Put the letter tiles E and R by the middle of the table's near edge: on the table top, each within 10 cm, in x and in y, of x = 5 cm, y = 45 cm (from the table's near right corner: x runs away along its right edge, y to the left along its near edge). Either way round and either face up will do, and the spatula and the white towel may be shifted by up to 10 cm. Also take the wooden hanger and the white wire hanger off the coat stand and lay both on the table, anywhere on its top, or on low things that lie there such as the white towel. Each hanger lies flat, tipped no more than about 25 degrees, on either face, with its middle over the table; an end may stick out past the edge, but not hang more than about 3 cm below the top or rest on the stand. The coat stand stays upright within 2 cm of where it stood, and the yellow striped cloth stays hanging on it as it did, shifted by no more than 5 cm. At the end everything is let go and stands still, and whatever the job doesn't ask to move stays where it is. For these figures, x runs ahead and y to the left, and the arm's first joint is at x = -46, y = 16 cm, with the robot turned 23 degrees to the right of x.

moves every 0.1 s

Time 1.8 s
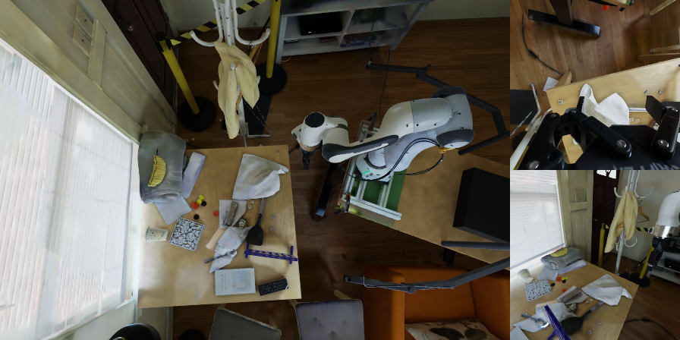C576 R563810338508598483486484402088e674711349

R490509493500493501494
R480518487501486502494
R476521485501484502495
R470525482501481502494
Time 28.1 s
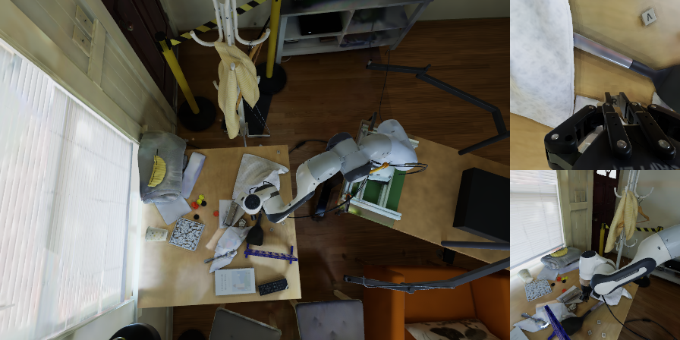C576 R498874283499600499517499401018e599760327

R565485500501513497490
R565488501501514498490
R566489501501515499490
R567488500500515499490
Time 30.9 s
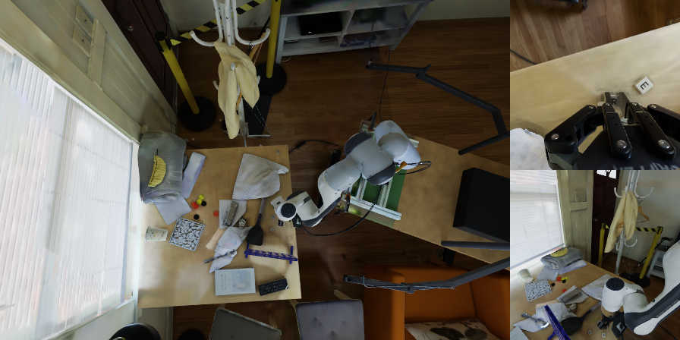C576 R540888276500600500479500402018e613743321

R507496500500500500514
R507496500500500500514
R507496500500500500514
R507496501500500500506
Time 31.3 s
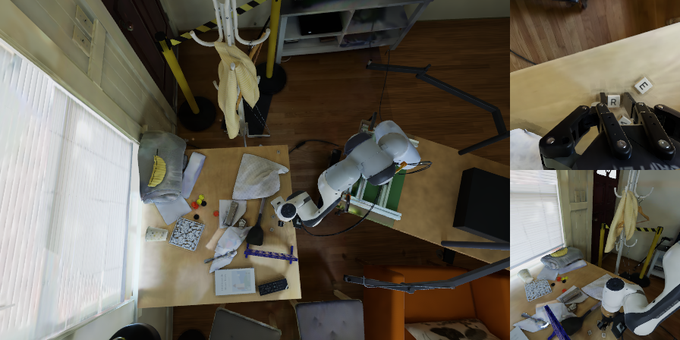C576 R540888276500600500479500402032e613743321

R507496501
R506496502
R506496503
R505495503
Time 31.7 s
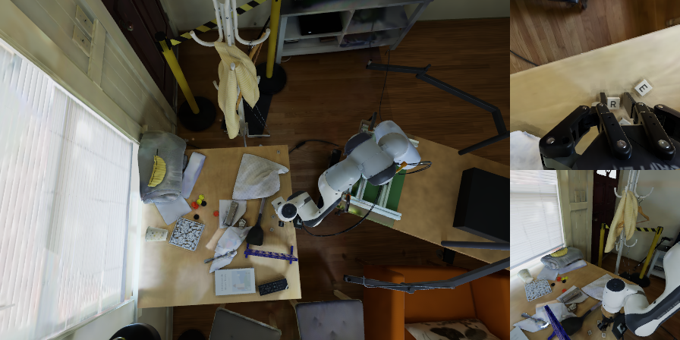C576 R541888276500600500479500402032e613743321

R504495503
R502496502
R501497501
hold
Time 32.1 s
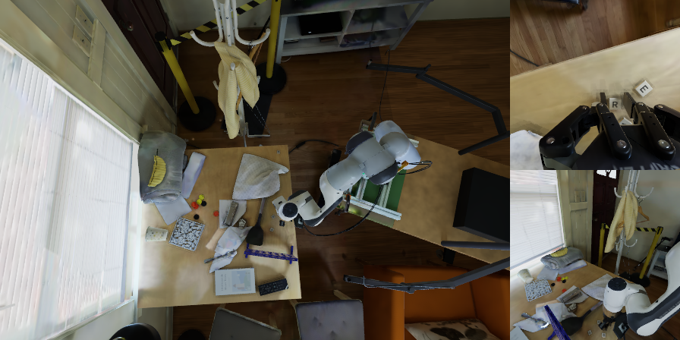C576 R541887277500600500479500402032e614742321

hold
hold
hold
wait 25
R501477503
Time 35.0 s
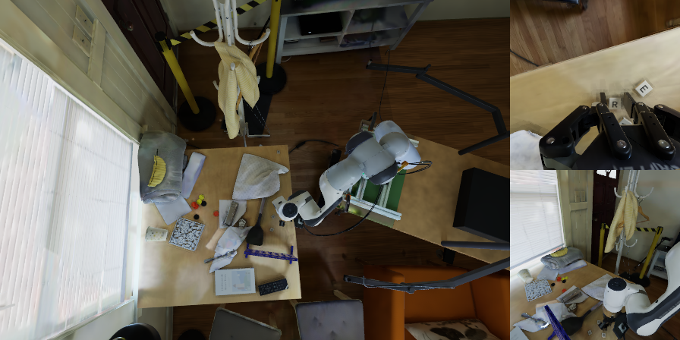C576 R541887276500600500479500402032e614741322

R503454506499500501500
R509441520496501502505
R518435535494502502505
R530438552492503503510
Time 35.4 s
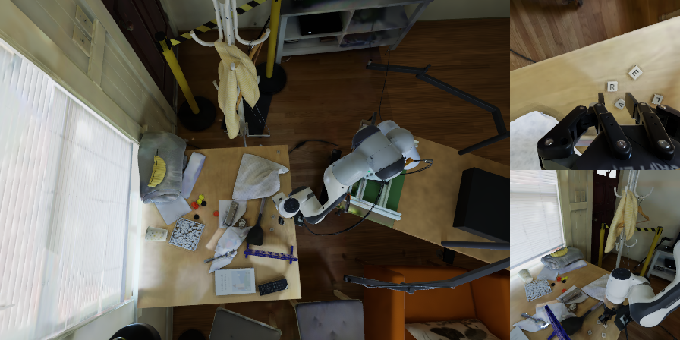C576 R539874280496600496476495403037e619734326

R531456544494501502505
R535459548492501503500
R538459549491501505505
R539455555489502506506
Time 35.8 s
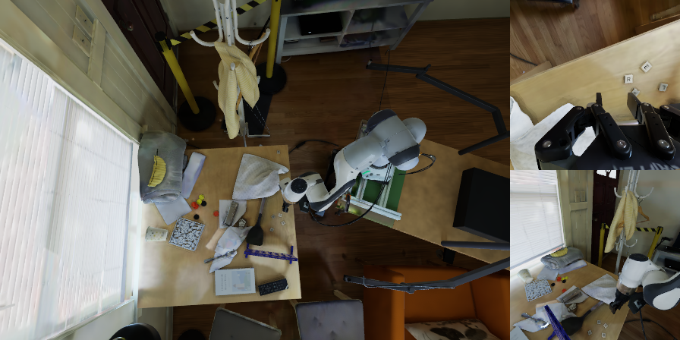C576 R544863293493599488472487405045e629723337

R540451562489502507510
R534461547492501506505
R534460547493501507500
R531465542493500507506
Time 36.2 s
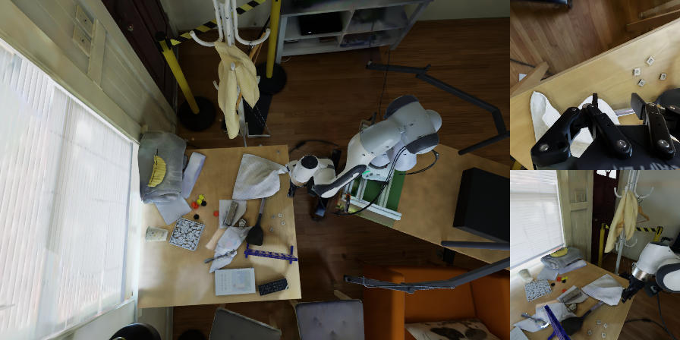C576 R550853308488597479469476408053e643716345

R529467543493501508506
R526469545494501508505
R524473547494501508505
R522476549494501509505
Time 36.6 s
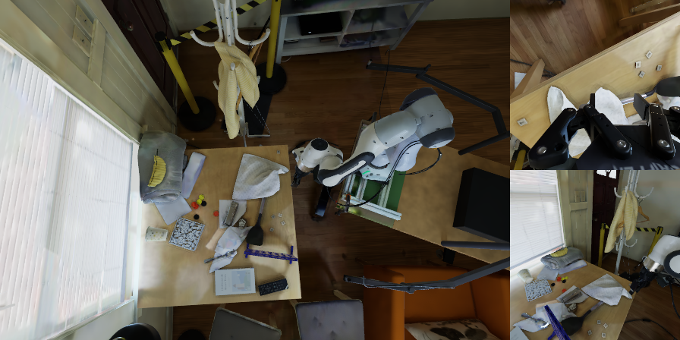C576 R554845320480594472468467411062e656712350

R521479546494501508500
R519482547494501509505
R517485547494501509505
R516487544494500509505
